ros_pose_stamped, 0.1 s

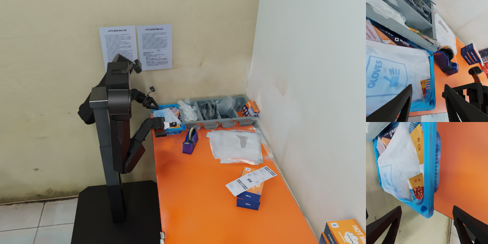R 213 105 86, 18 68 -71, 2 -72 -69, 73. L 198 252 155, 81 -40 -42, 0 -72 69, 44. Camera 120 -1542 1262, 11 82 -56, 99 -14 0
right_pose: {position: {x: 0.2128, y: 0.1054, z: 0.0857}, orientation: {x: -0.924, y: 0.026, z: -0.085, w: 0.373}}
right_gripper: {position: 0.0732}
left_pose: {position: {x: 0.1982, y: 0.2520, z: 0.1554}, orientation: {x: 0.825, y: 0.169, z: 0.425, w: 0.332}}
left_gripper: {position: 0.0441}

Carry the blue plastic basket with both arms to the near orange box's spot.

right_pose: {position: {x: 0.2113, y: 0.1127, z: 0.0738}, orientation: {x: -0.924, y: 0.024, z: -0.079, w: 0.374}}
right_gripper: {position: 0.0574}
left_pose: {position: {x: 0.1984, y: 0.2518, z: 0.1556}, orientation: {x: 0.825, y: 0.169, z: 0.425, w: 0.332}}
left_gripper: {position: 0.0456}
